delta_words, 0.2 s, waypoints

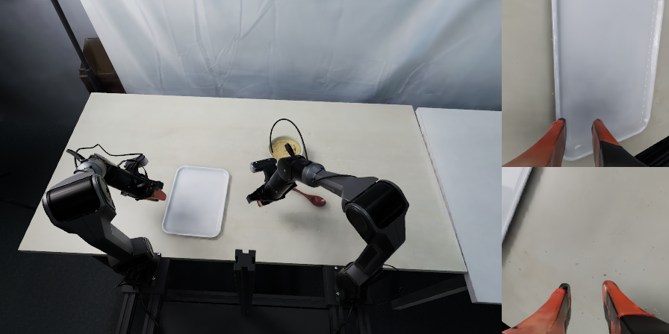R 52 852 413, -28 96 4, 87 24 44, 30. L -283 846 422, 52 85 5, 85 -51 -11, 19. Camera 931, 1 85 53, 100 -1 0

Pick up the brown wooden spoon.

R right 69 up 5 away 29 tipaway 2 ccw 17 tipright 9 open 1 L left 3 up 7 away 2 ccw 1 open 1
